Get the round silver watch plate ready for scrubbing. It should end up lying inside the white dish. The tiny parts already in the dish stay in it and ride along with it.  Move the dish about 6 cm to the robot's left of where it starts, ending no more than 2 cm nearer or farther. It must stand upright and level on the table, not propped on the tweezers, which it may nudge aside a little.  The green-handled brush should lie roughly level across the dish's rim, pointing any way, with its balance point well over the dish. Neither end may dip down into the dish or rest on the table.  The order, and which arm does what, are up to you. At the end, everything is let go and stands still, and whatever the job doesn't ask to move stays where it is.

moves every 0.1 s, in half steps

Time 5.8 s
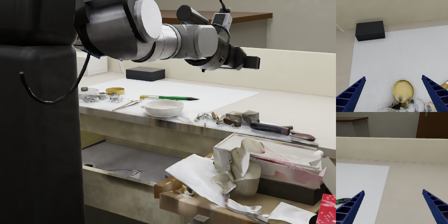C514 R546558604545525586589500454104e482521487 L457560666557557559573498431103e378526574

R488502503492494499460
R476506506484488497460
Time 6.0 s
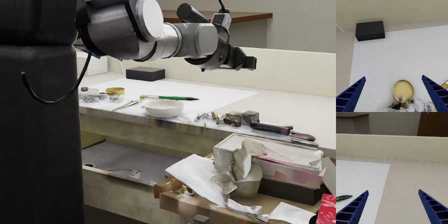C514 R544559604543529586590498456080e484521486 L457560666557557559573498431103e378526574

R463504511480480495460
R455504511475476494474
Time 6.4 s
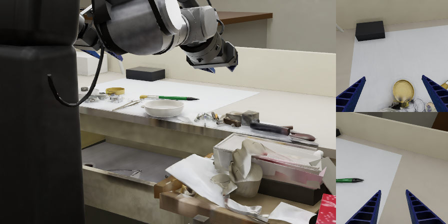C514 R535562605530544584595487472045e492519485 L457560666557557559573498431103e378526574

R453504514473476494500
R453504514473474494500
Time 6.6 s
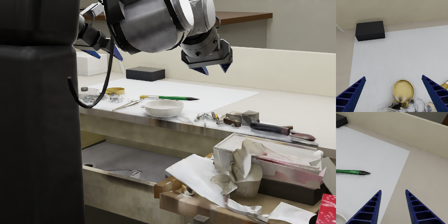C514 R531563606524552582597483482044e497519486 L457560666557557559573498431103e378526574

R451504514473474494500e558492528
R455504513473476494500
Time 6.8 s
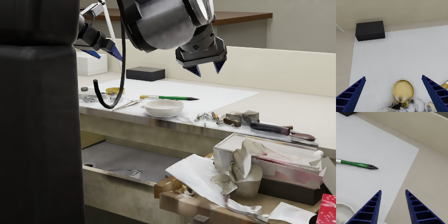C514 R526564607518560578598480493044e503518489 L457560666557557559573498431103e378526574

R451504514473476494500
R453504514473474494500
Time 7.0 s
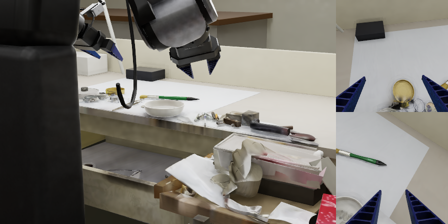C514 R521565608513568572598478503044e507518494 L457560666557557559573498431103e378526574

R453504514473474494500
R457506513473476492500
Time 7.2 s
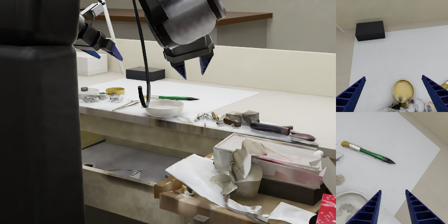C514 R516566609508574566596477514044e511517500 L457560666557557559573498431103e378526574

R457508511471476494500
R457508511471476494500
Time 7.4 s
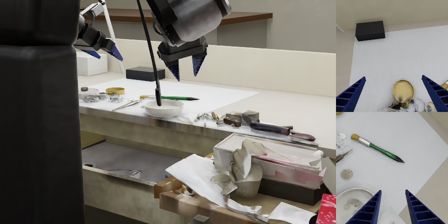C514 R512567609504581558594477525044e514517507 L457560666557557559573498431103e378526574

R461508511473476494500
R459510511473476494500
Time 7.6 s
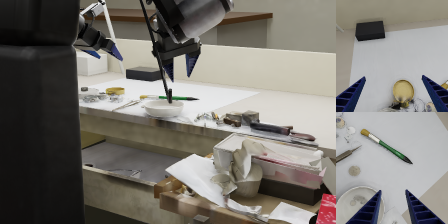C514 R508568610501587550591478535044e516516515 L457560666557557559573498431103e378526574

R465510511471476494500
R463510509471476494500
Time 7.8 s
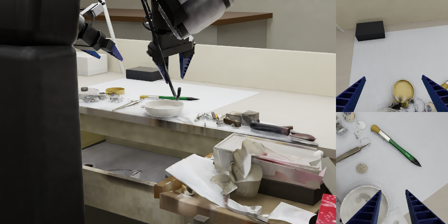C514 R504569611499591541587481545044e516515523 L457560666557557559573498431103e378526574

R465510509471476494500
R459514509471476494500
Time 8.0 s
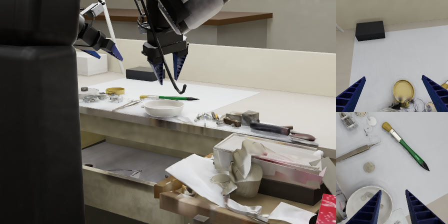C514 R499570611497595531582485554044e515513531 L457560666557557559573498431103e378526574

R457516511473478494500
R457516509475478494500e494466577
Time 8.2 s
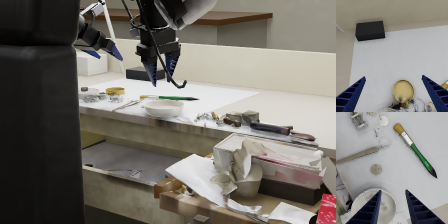C514 R494572612497598521577489562044e514511539 L457560666557557559573498431103e378526574

R472512506484486495500e506466556
R482510505486488495500
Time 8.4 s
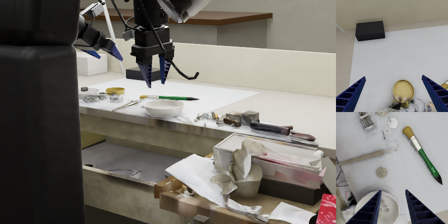C514 R492573613497599516574491567044e514508545 L457560666557557559573498431103e378526574

R480512503486488495500
R480510505488488497500
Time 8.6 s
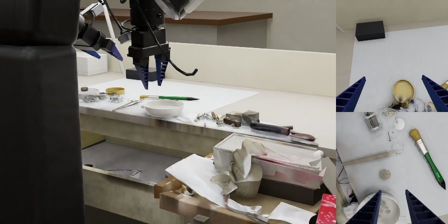C514 R489574613498599511571494570044e512506549 L457560666557557559573498431103e378526574

R486508501488492497500e501468538
R490506501492494497500e510466533
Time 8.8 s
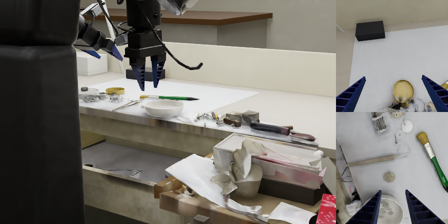C514 R487575613498600507569497572044e512504552 L457560666557557559573498431103e378526574

R498504504494492496500
R494506502492494497500
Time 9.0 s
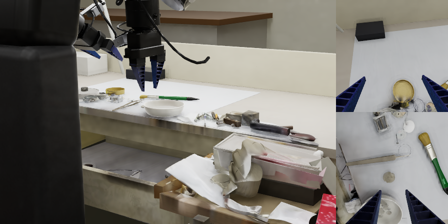C514 R487576614499600504567498574044e511502555 L457560666557557559573498431103e378526574

R488506505492494497500
R488506503492492499500e494472531
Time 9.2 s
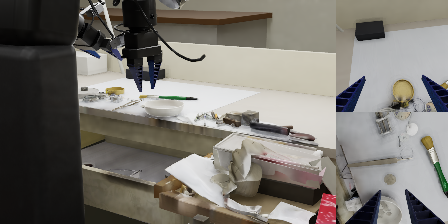C514 R485577614499600501565500576044e510500557 L457560666557557559573498431103e378526574

R496504500494496498500e503476520
R510500501
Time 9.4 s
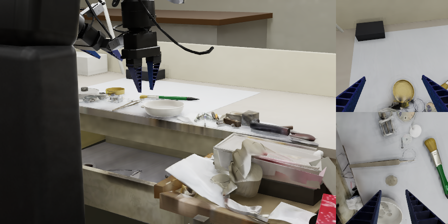C514 R485577614500600500564501576044e510498559 L457560666557557559573498431103e378526574

hold
hold
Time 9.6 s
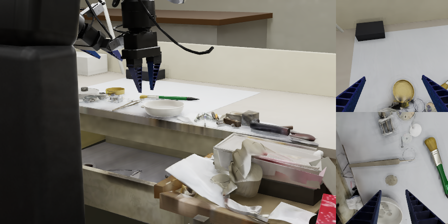C514 R485577614500600499565500576044e510498559 L457560666557557559573498431103e378526574

hold
R502506500
R502510498
R500512498
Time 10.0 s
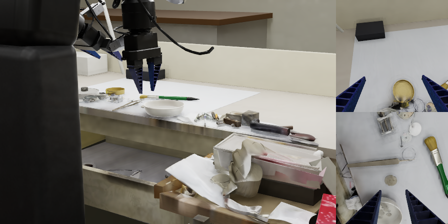C514 R486578614500600500565500576044e510498559 L457560666557557559573498431103e378526574

R500514496e508492501
R500516494e510490503
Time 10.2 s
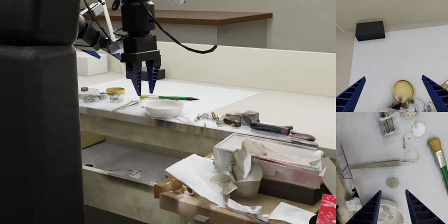C514 R485579613500600500565501576044e510498559 L457560666557557559573498431103e378526574

R506512498
R502512498
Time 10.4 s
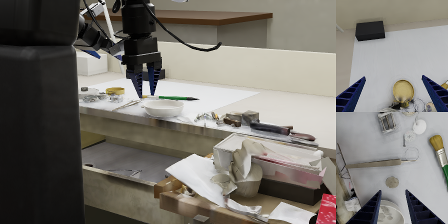C514 R486581613500600500565500576044e511497559 L457560666557557559573498431103e378526574

R500512498
R500512496
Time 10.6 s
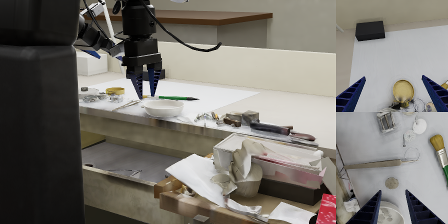C514 R486582613500600500565500576044e511497559 L457560666557557559573498431103e378526574

R500514494
R500516496e506496500
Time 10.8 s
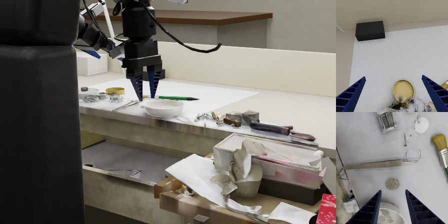C514 R485583612500600500565500576044e511498559 L457560666557557559573498431103e378526574

R500514496e506494502
R504512500
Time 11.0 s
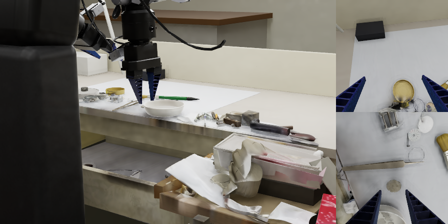C514 R485584612500600500564500576044e511497559 L457560666557557559573498431103e378526574

R502514500
R500512498
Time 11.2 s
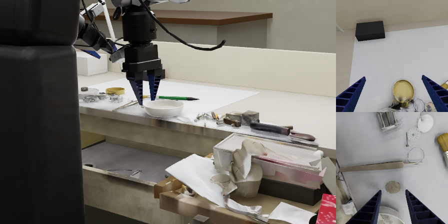C514 R486585612500600500565500576044e510497559 L457560666557557559573498431103e378526574

R500510498
R498510498
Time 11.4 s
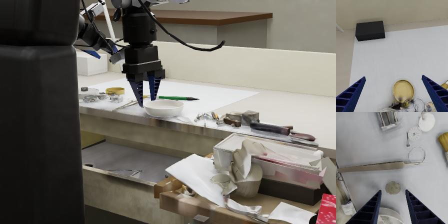C514 R486586612500600500565500576044e510498559 L457560666557557559573498431103e378526574

R498508498
R498508498
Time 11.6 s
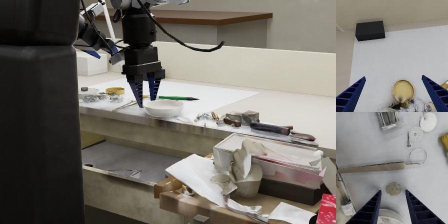C514 R486587612500600500565500576044e510498559 L457560666557557559573498431103e378526574

R500508500e504492504
R500500500
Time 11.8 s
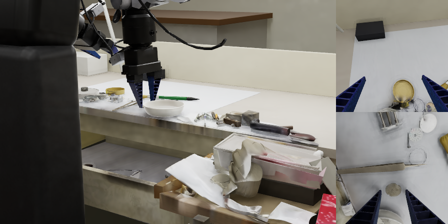C514 R485587612500600500565500576044e510497560 L457560666557557559573498431103e378526574

R500500500
hold
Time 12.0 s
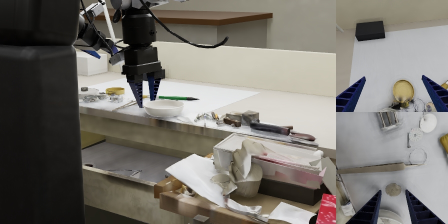C514 R485587612500600500564500576044e510497560 L457560666557557559573498431103e378526574

hold
R500502500500500500475
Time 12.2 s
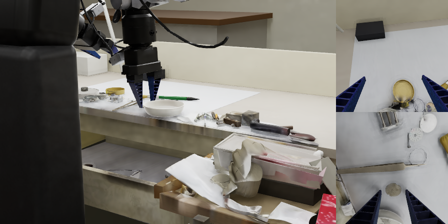C514 R485587612500600500564500576039e510497560 L457560666557557559573498431103e378526574

R500502500500500500475
R500502500500500500486
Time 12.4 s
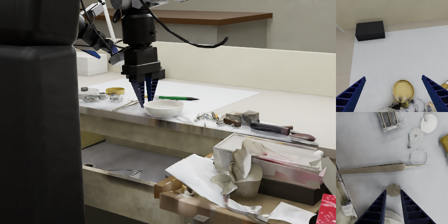C514 R485587612500600499564500576027e510497560 L457560666557557559573498431103e378526574

R500502500500500500493
R502484500500500500493
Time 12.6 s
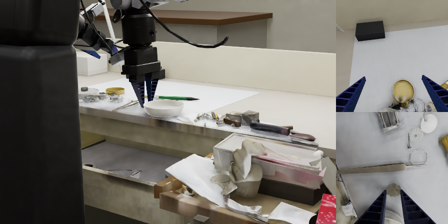C514 R485586612500600499565501576027e511496560 L457560666557557559573498431103e378526574

R502468500500498500493
R507450489502494500490
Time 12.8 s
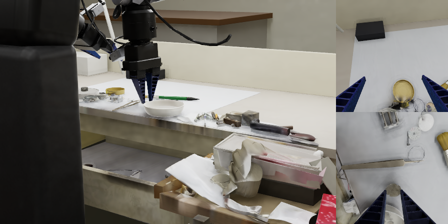C514 R486583611500600499564500577027e513495560 L457560666557557559573498431103e378526574

R514444477502494500490
R527464460500494502490
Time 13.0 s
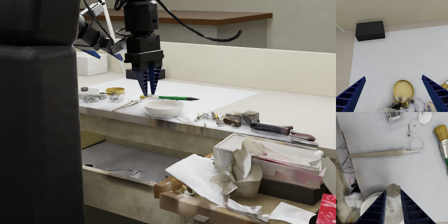C514 R488578608500600500562500578027e518494557 L457560666557557559573498431103e378526574

R532486447500492502490
R532500443500494500490
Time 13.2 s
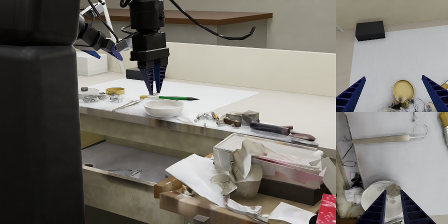C514 R492577603500600500561500580027e523493552 L457560666557557559573498431103e378526574

R526504450500494500490
R525506458
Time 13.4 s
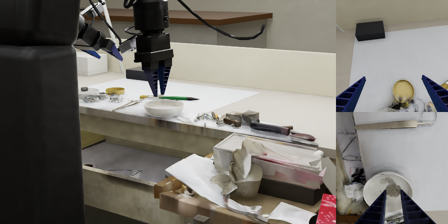C514 R495577598500600500559500580027e527493548 L457560666557557559573498431103e378526574

R521508464500496502490
R510504477
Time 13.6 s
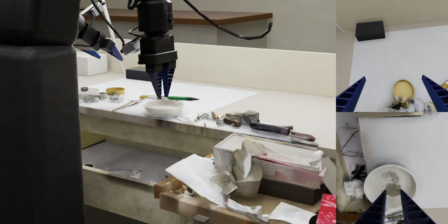C514 R497578595500600500558500581027e529493545 L457560666557557559573498431103e378526574

R505512486
R503518492
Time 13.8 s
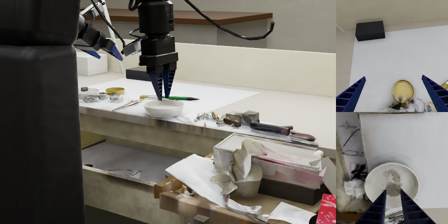C514 R497579594500600500558500581027e529494544 L457560666557557559573498431103e378526574

R505520490
R506514494
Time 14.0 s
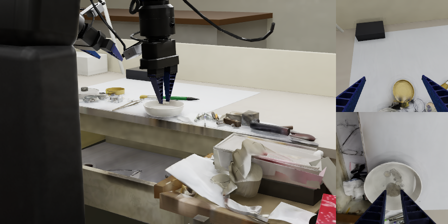C514 R498580593499600500558500581027e529494543 L457560666557557559573498431103e378526574

R504512496
R502514498
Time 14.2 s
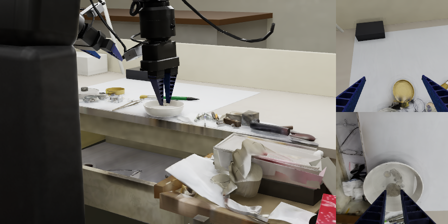C514 R498582593500600500558500581027e529495543 L457560666557557559573498431103e378526574

R502516498
R500516498
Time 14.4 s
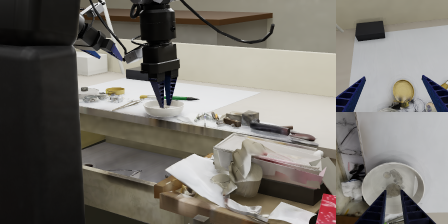C514 R498583593500600500558500581027e529495543 L457560666557557559573498431103e378526574

R500512498
R498506498
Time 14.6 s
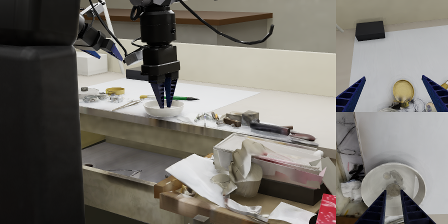C514 R498584593500600500558500581027e529495543 L457560666557557559573498431103e378526574

hold
hold
hold
